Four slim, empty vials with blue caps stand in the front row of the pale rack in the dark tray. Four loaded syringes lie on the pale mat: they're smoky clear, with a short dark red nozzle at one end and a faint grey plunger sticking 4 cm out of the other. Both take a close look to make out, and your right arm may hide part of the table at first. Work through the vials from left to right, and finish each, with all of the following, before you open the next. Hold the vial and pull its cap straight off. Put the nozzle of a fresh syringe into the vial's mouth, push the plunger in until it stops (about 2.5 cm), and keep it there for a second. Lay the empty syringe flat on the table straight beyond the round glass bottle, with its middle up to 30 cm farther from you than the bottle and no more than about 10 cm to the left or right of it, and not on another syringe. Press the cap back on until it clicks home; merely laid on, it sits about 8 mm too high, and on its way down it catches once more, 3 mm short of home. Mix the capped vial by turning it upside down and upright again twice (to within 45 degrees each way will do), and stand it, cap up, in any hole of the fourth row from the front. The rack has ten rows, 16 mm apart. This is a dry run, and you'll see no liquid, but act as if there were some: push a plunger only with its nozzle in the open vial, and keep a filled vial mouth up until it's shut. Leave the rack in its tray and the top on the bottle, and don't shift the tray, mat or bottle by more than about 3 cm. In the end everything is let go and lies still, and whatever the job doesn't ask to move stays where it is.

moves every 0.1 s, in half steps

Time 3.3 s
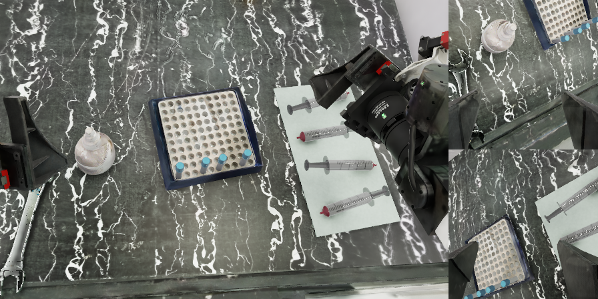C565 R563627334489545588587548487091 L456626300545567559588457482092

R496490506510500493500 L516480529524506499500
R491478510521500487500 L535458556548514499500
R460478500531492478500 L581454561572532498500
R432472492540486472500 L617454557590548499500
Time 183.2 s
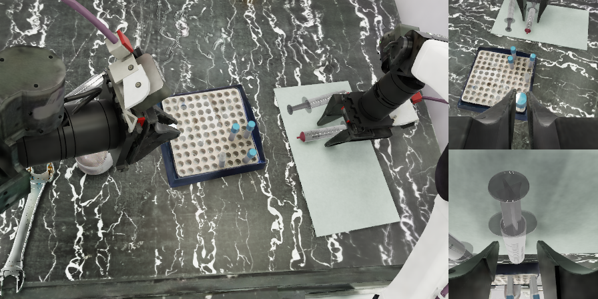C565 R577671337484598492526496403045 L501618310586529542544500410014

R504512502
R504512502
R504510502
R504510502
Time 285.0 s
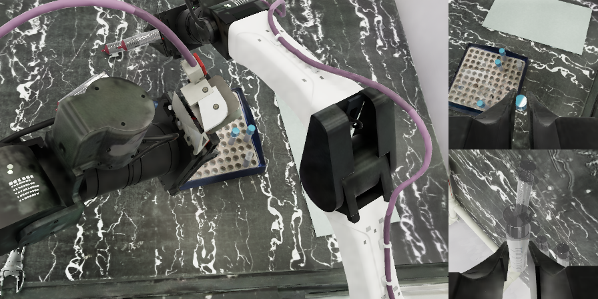C565 R487654374465578552541563434021 L514619304578540548553500415014

R482558503482510501490
R493554490484506497490
R493544490488502497490
R490524495494502500490
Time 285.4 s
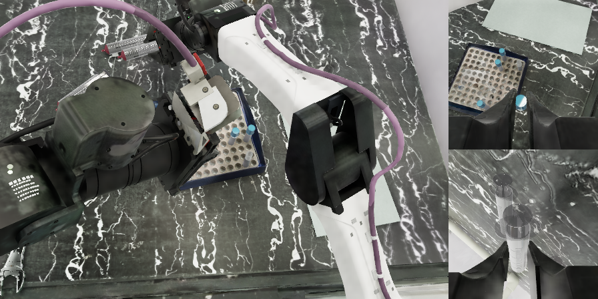C565 R487663373468583546540556427021 L514619304578540548553500415014

R488508497
R486494501
R486490501
R486490501
R486490501
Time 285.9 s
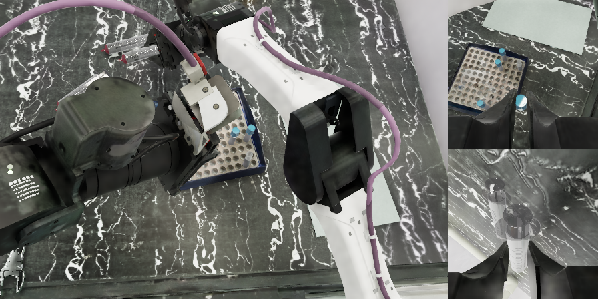C565 R487664373469583545540555426021 L514619304578540548553500415014

R486490501
R488490501
R492494502
hold
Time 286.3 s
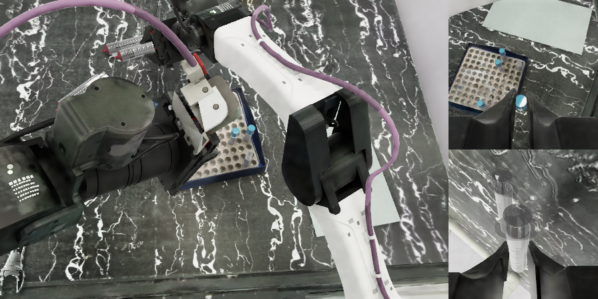C565 R485662373467582546539556427021 L514619304578540548553500415014

R502504502
R502506500
R502504500
R502500500
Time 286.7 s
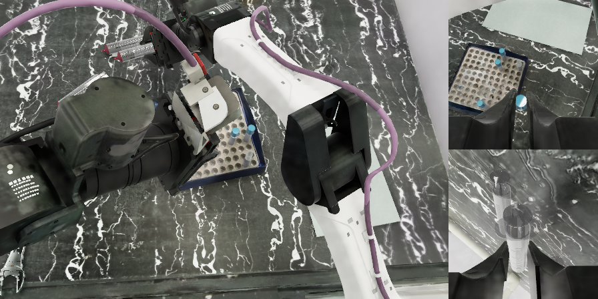C565 R485663373467583546539556427021 L514619304578540548553500415014

hold
R504508500
R504514500498500498490
R506528498496500498490
R506542494492500496490
R506548494492500496490
R506550494492500496490
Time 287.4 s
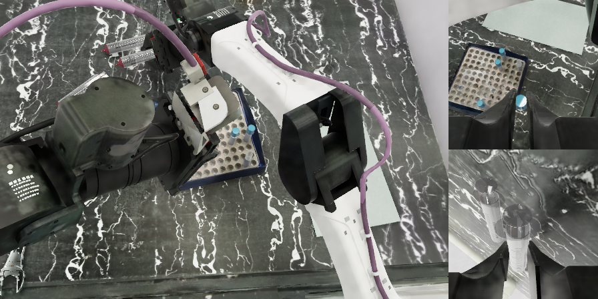C565 R486668372469584544540553426021 L514619304578540548553500415014

R506534496494500496490
R504518498
R502506500498500500517
R502498500500500500517
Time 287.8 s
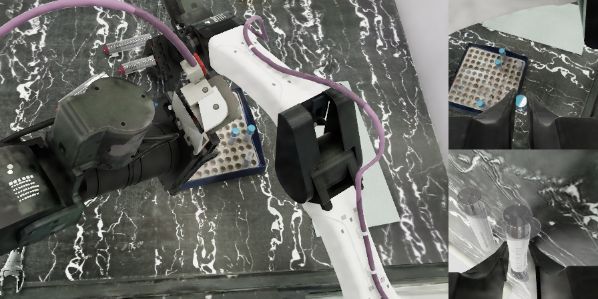C565 R486672372470585542541552425028 L514619304578540548553500415014

R502498500500500500516
R502502496
R504504496
R504504496
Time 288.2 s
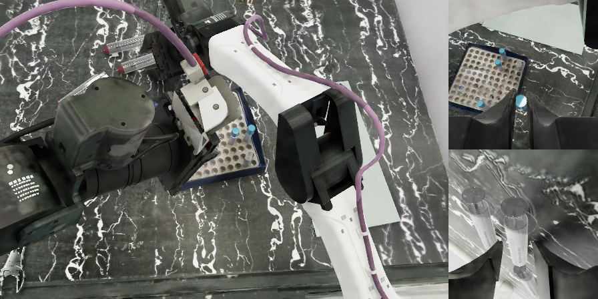C565 R486671372470585543540552425036 L514619304578540548553500415014

R502504496
R502504496
R502502496
R502504496
R502504496
R502504496
R502502496
R502502496
R502504496
R502504496
R502504496
R500504496
R502502496
R502502496
R502502496
R500502496
R502502496
R502502496
R502502496
R500502496
R502502496
R502502496
R502502496
R502502496
R502502496
R502502498
R502504496
R502502498
R500490500502500500500
R498476502504500502500
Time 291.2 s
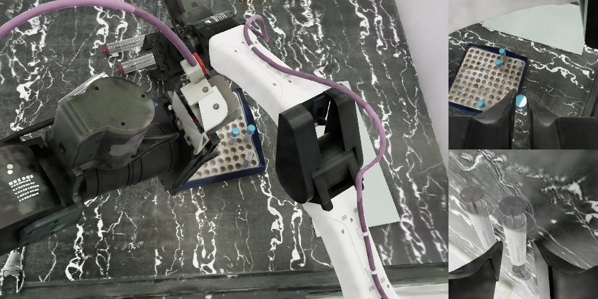C565 R486671372470585542541552425036 L514619304578540548553500415014

R496444506510498505500
R491410512518496509500
R491372514530486508500
R489336517542476508500
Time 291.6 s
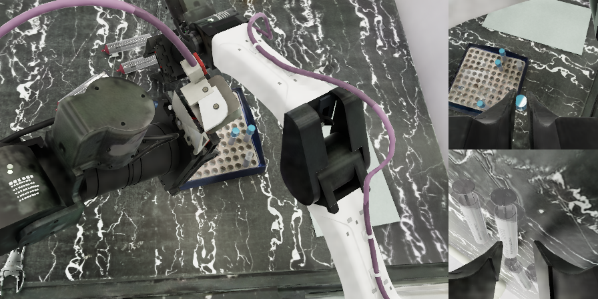C565 R488668368471587540546549426036 L514619304578540548553500415014

R510302507554462505500
R531284492560450499500
R564294469565442492500 L510484501504502494490
R586304465571438488500 L518468501509506488490
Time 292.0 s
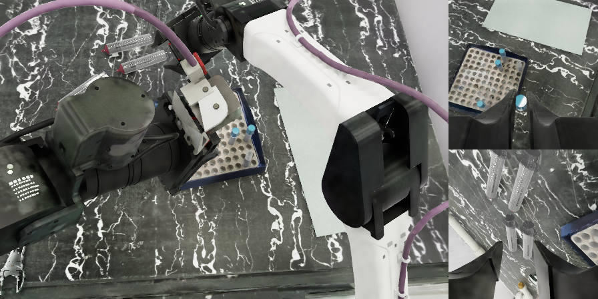C565 R496647359466582545565556448036 L514618304578539548553500415014

R607334452575436482500 L538452504519516475490
R611356446577434478500 L552442507528526465490
R614388438577432476500 L562480509530536464490
R614408434578432472500 L559526511530544468490
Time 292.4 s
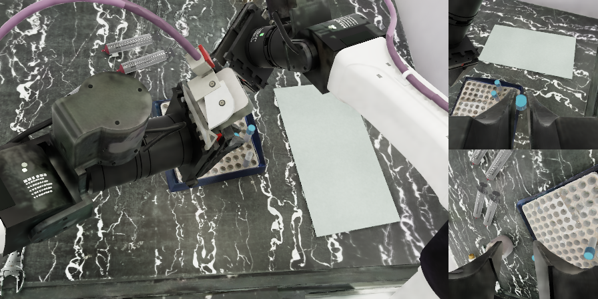C565 R519634342462577551583552483036 L523612305588521543543502410014

R616428432580432470500 L547592519521540481490
R616436432584432469500 L537624526515536489490
R612448434586430467500 L525614521510528493490
R610460432588430463500 L515596515508522492490
